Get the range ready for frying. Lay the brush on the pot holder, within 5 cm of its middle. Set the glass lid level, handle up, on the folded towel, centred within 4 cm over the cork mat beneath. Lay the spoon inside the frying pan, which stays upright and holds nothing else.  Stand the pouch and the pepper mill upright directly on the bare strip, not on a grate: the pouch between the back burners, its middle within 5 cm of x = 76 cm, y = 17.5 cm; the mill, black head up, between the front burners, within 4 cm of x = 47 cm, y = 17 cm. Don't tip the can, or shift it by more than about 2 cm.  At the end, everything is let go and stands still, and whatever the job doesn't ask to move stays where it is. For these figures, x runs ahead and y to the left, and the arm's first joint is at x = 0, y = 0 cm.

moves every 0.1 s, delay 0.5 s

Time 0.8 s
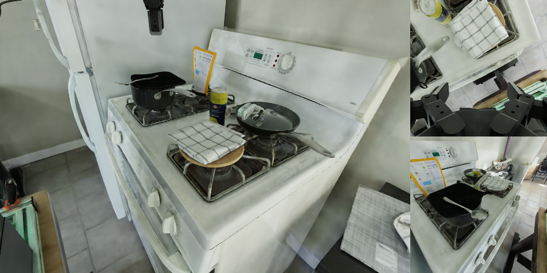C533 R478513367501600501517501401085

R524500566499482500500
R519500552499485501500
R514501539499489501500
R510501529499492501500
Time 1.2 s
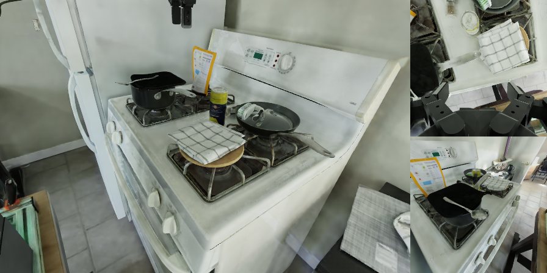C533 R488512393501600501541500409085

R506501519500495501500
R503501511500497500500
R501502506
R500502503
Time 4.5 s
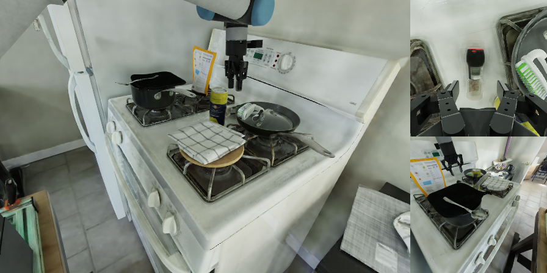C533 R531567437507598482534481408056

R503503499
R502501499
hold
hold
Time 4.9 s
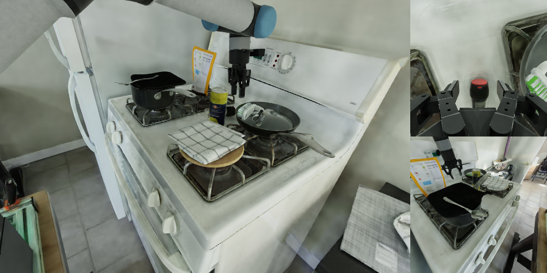C533 R535574438507598482534481408056

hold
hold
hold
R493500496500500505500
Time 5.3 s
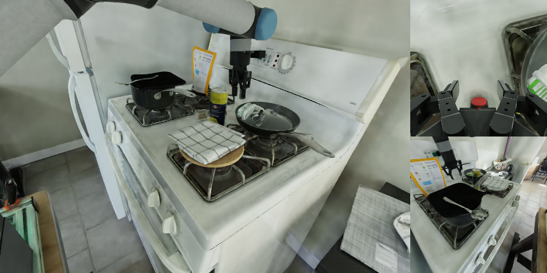C533 R536574438507598482533481408056

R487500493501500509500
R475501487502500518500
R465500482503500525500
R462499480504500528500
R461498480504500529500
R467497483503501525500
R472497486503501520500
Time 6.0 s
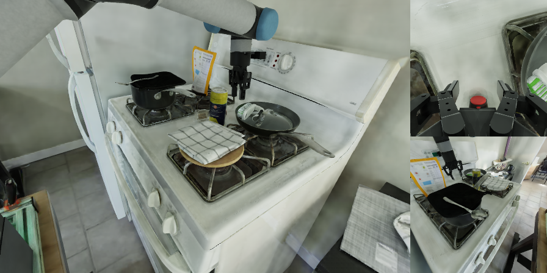C533 R534575437502598482534482408056

R479496490502501515500
R484497492502500511500
R490497495501500507500
R494497497501500505500
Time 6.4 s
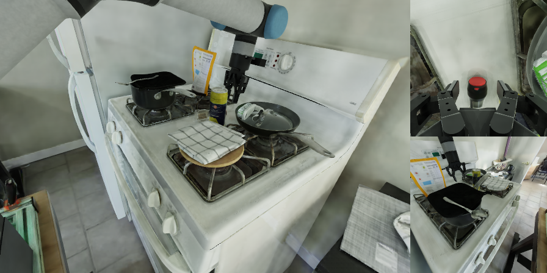C533 R525576432479597484537493407056

R496498498
R498498500
hold
hold
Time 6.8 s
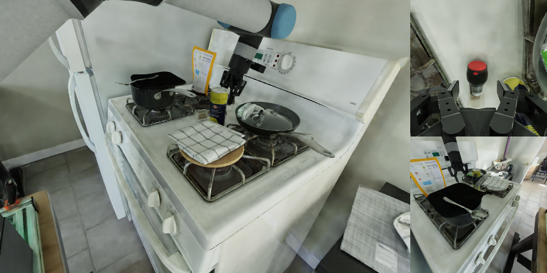C533 R520576430468593486537498407056

hold
hold
hold
hold
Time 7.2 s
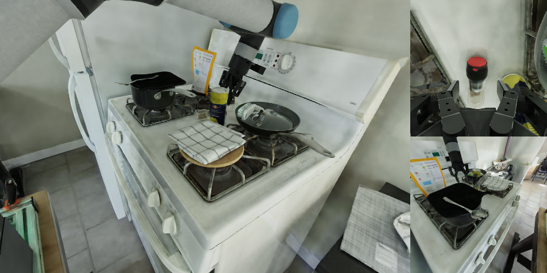C533 R519575429465593486536499407056

hold
R498509499
R496518499500501499500
R493529498500502499500
R490537497500503500500
R489536497
R490532498
R491526498
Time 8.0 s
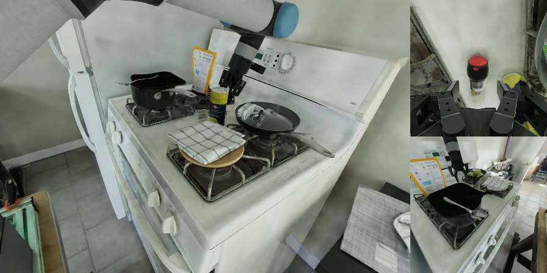C533 R519575429465593486536500407056

R493521499
R494515499
R496510500
R496506500
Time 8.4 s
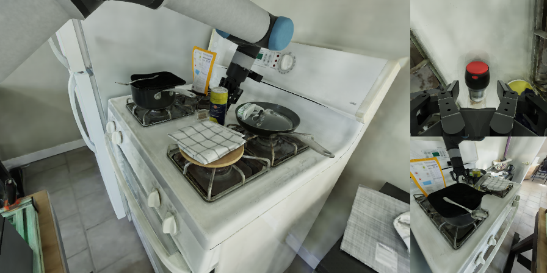C533 R517584428465593487534500406056

R497504500
R497502500500500500460
R498502500500500500460
R498501501500500500460
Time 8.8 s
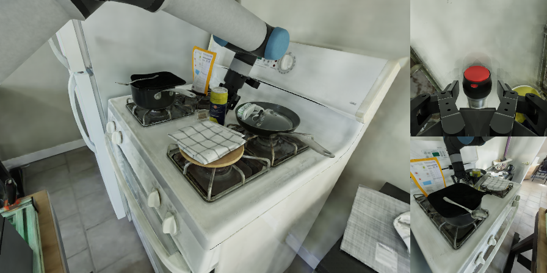C533 R516588428465593487534500406056

hold
R499499501500500500460
R499499500500500500460
R500499500500500500460
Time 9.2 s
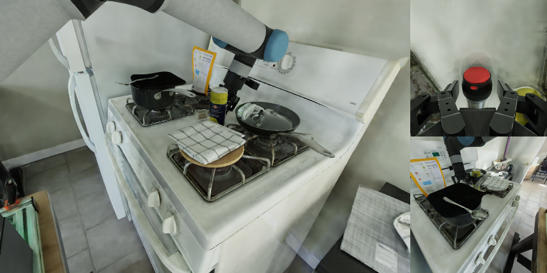C533 R516589428465593487534500406056

R500499500500500500460
R503489501
R506478502
R508462502501500498490
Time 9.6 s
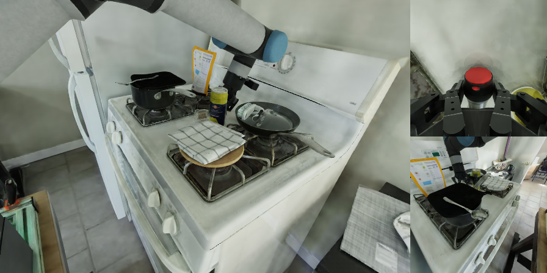C533 R516589428465593487534500406040

R510449503501499496490
R506432500504499491490
R501420497507498486490
R493408493510497479490
R487400490513496474490
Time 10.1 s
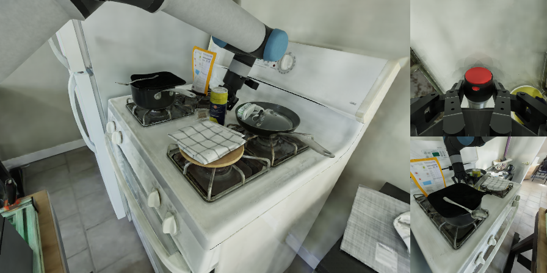C533 R516588428465593487534500406040

R478398484515495469490
R471397479517494466490
R459405469520493461490
R450413461521493458490
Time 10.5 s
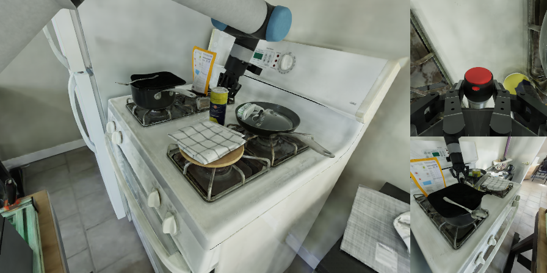C533 R517572428472596490535501406040

R439429452523492454490
R431442445524492452490
R426460441525492450490
R423474438526492449490
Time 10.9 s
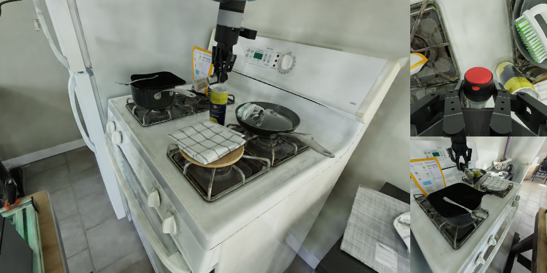C533 R511548425497600503539503408040

R424493439526492449490
R428506442525492451490
R441509452520494460490
R447528457518495464490
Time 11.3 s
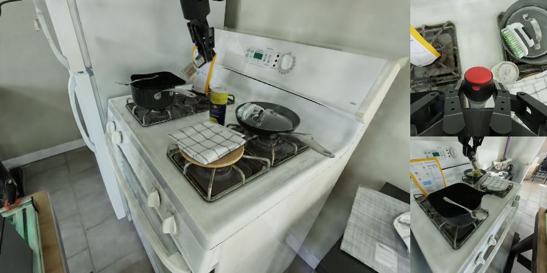C533 R497532414533592523547505412040

R451544460517495467490
R463566469512497475490
R473584477509497482490
R481590483506498488490
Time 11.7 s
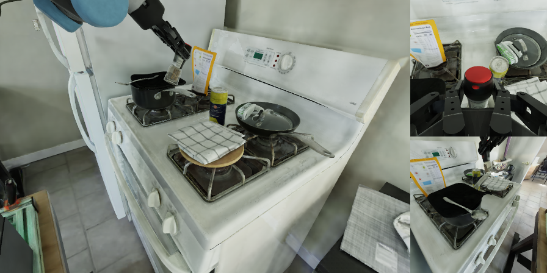C533 R482531402561567542554503416040

R487590488503499492490
R492576492502500496490
R495560495
R497543497
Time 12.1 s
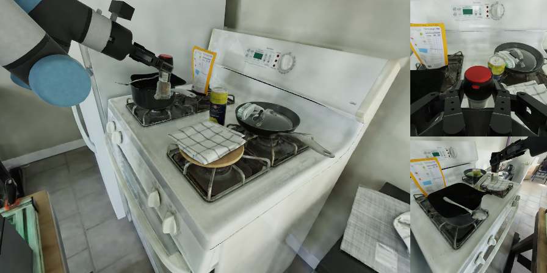C533 R473542394573546551557500418040

R499531499
R501519500
R501511500
R502506500
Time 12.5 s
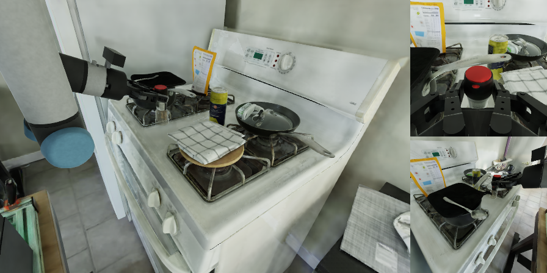C533 R470562391575540553558499419040

R502502500
R502501500
R502500501
R502500501
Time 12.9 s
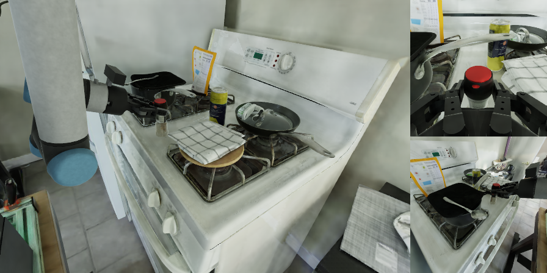C533 R469569391575540553558499419040

R502499500
hold
hold
hold
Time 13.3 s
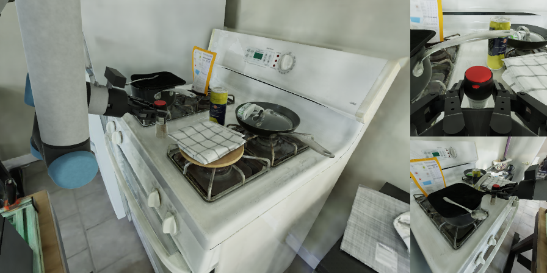C533 R469570391575540553558499419040

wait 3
R499500500500500500520
R499500500500500500520
R499500500500500500520
R499500500500500500520
R500500500500500500516
hold
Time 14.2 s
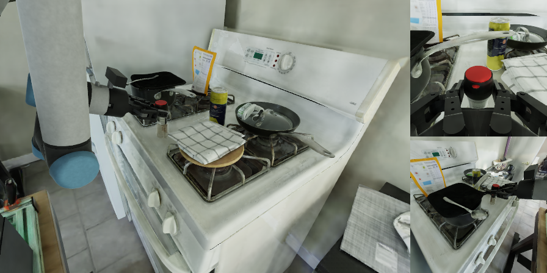C533 R470570391575540553558499418040

hold
hold
R493493496
R487486492
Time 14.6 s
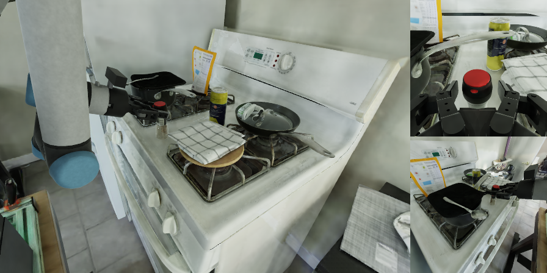C533 R470570391575540553558499418059

R478475485
R472465480499499501500
R483460483496498503477
R496457488493497506477
R521453499489495510477
R542449507485494514490
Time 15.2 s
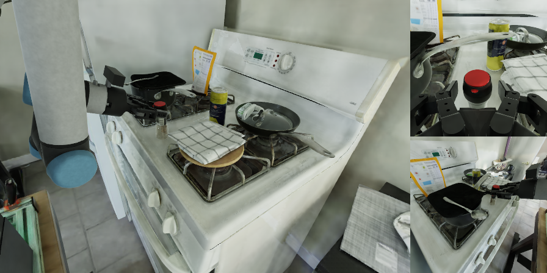C533 R468568390575540553558499418059

R561449514481492519491
R575449519478490522500
R587456522474489526500
R597461525471487529500
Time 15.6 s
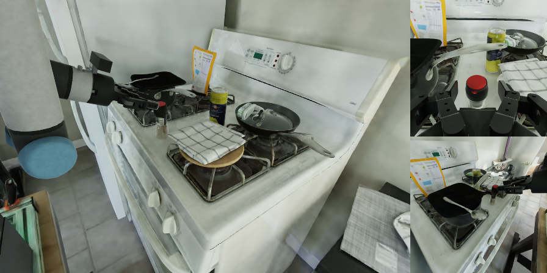C533 R465558386573544553559498419046

R605471526468486532500
R610480527465485534500
R613493528464485535500
R615505528464484536500
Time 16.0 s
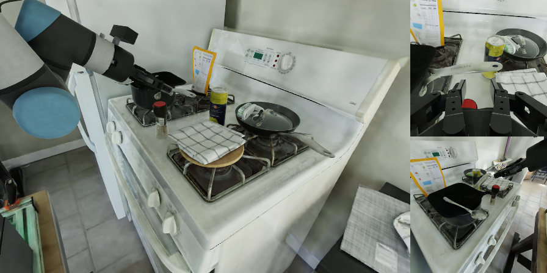C533 R476549390565558550563495423037

R612520527465485535500
R608532526466485534500
R592540521471488529500
R576544517476490524500
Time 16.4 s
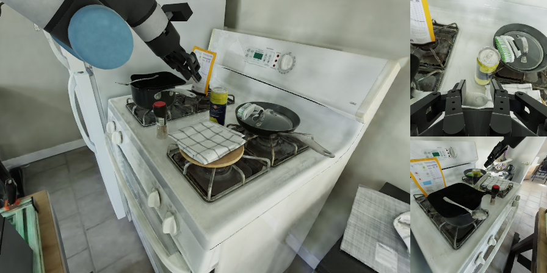C533 R496544396547579540571493430037

R553542511483493517500
R535539507489495511500
R521533504494497507500
R511527501497499504500
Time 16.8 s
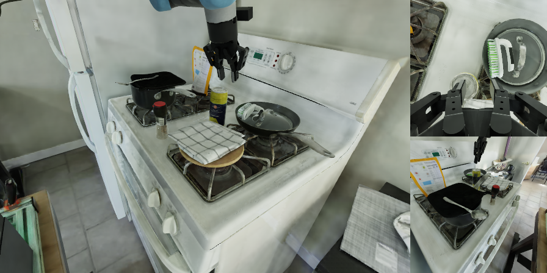C533 R525548404516598515582495443037

R506519500
R504512499
R503507499
R502504499
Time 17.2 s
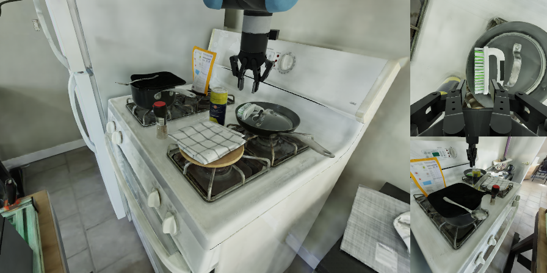C533 R537557407502600502585499448037

R502503500
R502503500
R502502500
R502502500
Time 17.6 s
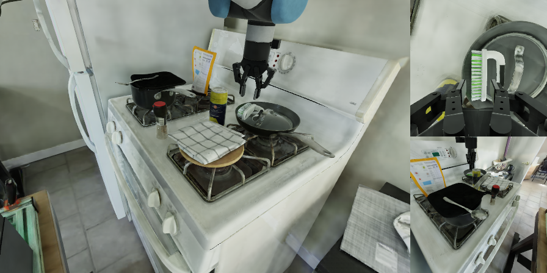C533 R538561407500600501586500448037

hold
hold
hold
hold
